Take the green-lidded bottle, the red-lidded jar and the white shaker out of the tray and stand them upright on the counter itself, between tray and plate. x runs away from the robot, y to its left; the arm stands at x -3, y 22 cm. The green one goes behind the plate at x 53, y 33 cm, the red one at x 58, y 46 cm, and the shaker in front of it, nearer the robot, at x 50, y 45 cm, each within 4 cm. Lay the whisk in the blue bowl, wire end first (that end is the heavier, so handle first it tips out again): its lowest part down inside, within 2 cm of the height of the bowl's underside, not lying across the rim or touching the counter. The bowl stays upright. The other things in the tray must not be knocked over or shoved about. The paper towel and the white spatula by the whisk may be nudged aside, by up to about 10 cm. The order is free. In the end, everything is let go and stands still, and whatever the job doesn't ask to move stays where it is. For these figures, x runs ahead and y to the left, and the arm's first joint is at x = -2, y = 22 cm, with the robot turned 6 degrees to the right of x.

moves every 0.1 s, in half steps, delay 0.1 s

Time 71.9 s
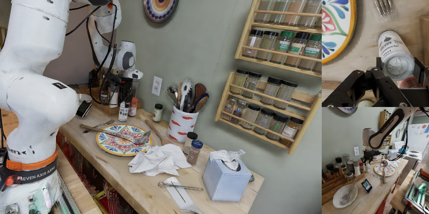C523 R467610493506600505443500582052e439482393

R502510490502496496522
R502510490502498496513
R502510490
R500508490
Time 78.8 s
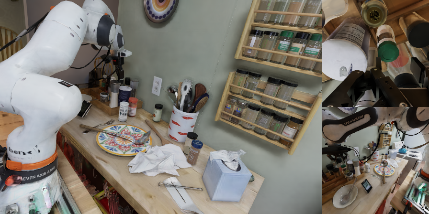C523 R447595550519598508456501590049e433511426

R508536500
R508530504
R508530506
R508526508
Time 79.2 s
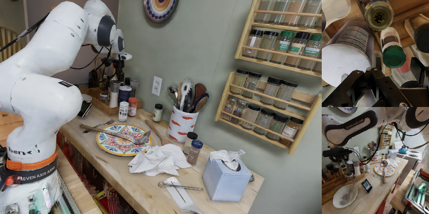C523 R448599548518598507456502590049e434511426

R506526508
R506520508
R506520508
R506522508
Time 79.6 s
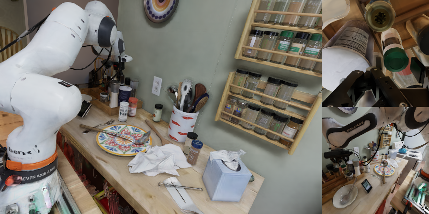C523 R449602548518598507456501590049e434512426

R506520508
R506518508
R506514508
R506510508
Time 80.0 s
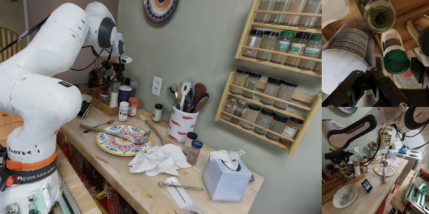C523 R449604548518598507456501590049e434512426

R506508508
R504508508
R504506506
R502504504
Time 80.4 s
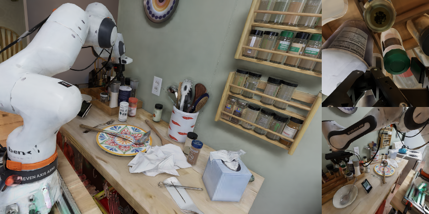C523 R450605549518598508456501590049e435512427

hold
hold
hold
hold
